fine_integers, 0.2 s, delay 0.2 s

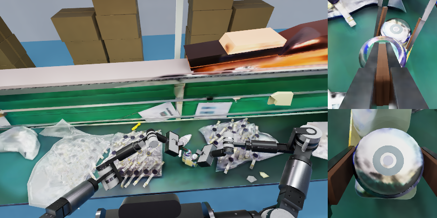R 437 -268 92, 32 48 -82, 83 -55 0, 48. L 466 -204 152, -10 -76 -64, -99 14 0, 0. Camera -58 -39 1146, 68 -3 -73, -7 -100 -2
43711,-26760,9157,-24274,-13012,-7636,4824,46586,-20444,15176,15652,-18016,7334,0

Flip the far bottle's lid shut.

43716,-26747,9156,-24270,-13012,-7634,4358,46573,-20875,15101,15684,-17998,7318,0
